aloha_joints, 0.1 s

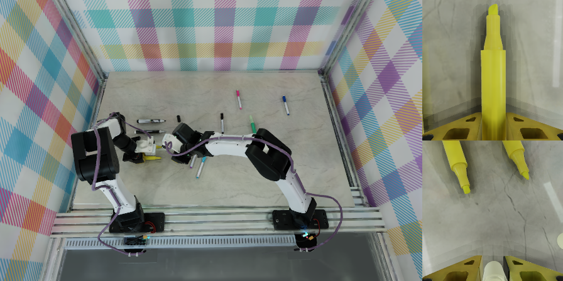R joints 59 127 88 -16 -9 -10, 269 172 31, 18 57 -80, 95 -31 -2, 13. L joints 13 101 57 -51 19 104, 269 312 13, -4 -33 -94, -100 1 4, 14. Camera -188 32 982, 48 -1 -88, -2 -100 0
[0.223, 1.771, 0.987, -0.886, 0.325, 1.817, 0.15, 1.023, 2.211, 1.542, -0.274, -0.156, -0.181, 0.14]

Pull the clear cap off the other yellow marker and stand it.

[0.228, 1.799, 0.976, -0.909, 0.307, 1.820, 0.35, 1.020, 2.229, 1.487, -0.247, -0.126, -0.194, 0.39]
